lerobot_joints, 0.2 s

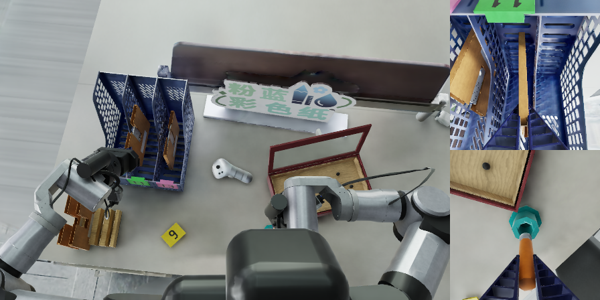R joints -59 -50 63 -130 -66 91 60, 223 -96 127, 0 1 -100, -86 -50 -1, 18. L joints -18 78 -21 -113 60 48 -123, 452 323 177, 53 -15 -84, 14 99 -9, 10. Camera 71 49 1255, 33 0 -94, -2 -100 0
{"right_j1.pos": -59.4, "right_j2.pos": -49.5, "right_j3.pos": 63.4, "right_j4.pos": -130.3, "right_j5.pos": -65.7, "right_j6.pos": 90.8, "right_j7.pos": 59.7, "right_grip.pos": 17, "left_j1.pos": -17.7, "left_j2.pos": 78.2, "left_j3.pos": -21.3, "left_j4.pos": -112.9, "left_j5.pos": 60.1, "left_j6.pos": 48.2, "left_j7.pos": -122.6, "left_grip.pos": 10}

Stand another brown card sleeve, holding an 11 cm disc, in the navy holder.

{"right_j1.pos": -60.7, "right_j2.pos": -50.0, "right_j3.pos": 64.9, "right_j4.pos": -130.3, "right_j5.pos": -66.3, "right_j6.pos": 89.6, "right_j7.pos": 60.4, "right_grip.pos": 0, "left_j1.pos": -19.2, "left_j2.pos": 73.8, "left_j3.pos": -23.9, "left_j4.pos": -106.8, "left_j5.pos": 60.0, "left_j6.pos": 45.6, "left_j7.pos": -118.8, "left_grip.pos": 0}
